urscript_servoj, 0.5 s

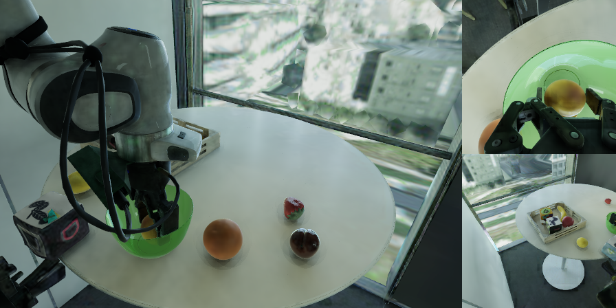R joints -8 11 -2 -152 1 162 5, 412 -76 35, -2 0 -100, 25 97 0, 68. Camera 153 -404 430, 73 47 -49, 56 -83 4
servoj([-0.1434, 0.1976, -0.0371, -2.6481, 0.0113, 2.8212, 0.0840])
rq_move(57)

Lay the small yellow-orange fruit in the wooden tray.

servoj([-0.1471, 0.2124, -0.0318, -2.6483, 0.0206, 2.8611, 0.0767])
rq_move(184)
